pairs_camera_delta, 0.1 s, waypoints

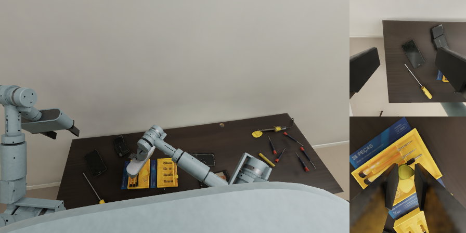R -175 251 833, -23 49 84, 50 -68 53, 23. L -469 75 714, -2 44 90, 99 -12 8, 88. Base. Head -9 52. Camera 864, 0 -62 -79

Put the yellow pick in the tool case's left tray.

R: position x=+1 y=+7 z=+11 rotation rx=-0.3 ry=+0.1 rz=+0.1 grip=-3 | L: position x=+0 y=+1 z=+0 rotation rx=-0.3 ry=-0.2 rz=-0.1 grip=-1 | base forward=+0 left=+0 turn_left=-0.1 | head pan=+0.2 tilt=-0.1
